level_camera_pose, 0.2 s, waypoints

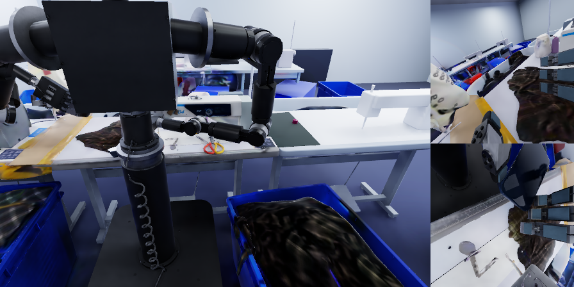R -359 550 959, -1 100 1, 48 2 -88, 54, tips -106 -51 140, -136 -142 124, -100 -149 125, -63 -152 125. L -754 423 1159, -9 36 93, 99 -3 11, 114, tips -112 41 144, -161 174 130, -135 196 130, -109 215 121. Camera 621, 0 49 87, 100 0 0
R410638490499600501548502412054t500500500i500500500m500500500r500500500 L312606540491536593599497511114t500500500i500500500m500500500r500500500

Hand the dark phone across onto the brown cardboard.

R401634495504600505548503412051m500500499 Lr500499500
